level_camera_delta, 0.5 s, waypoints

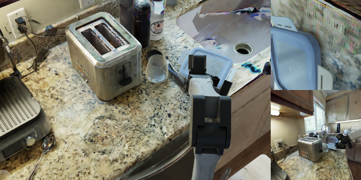R 221 990 873, 37 70 61, -36 71 -60, 28. Camera 1025, 0 77 64, 100 0 0

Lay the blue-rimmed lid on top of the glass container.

R551483483510475460508
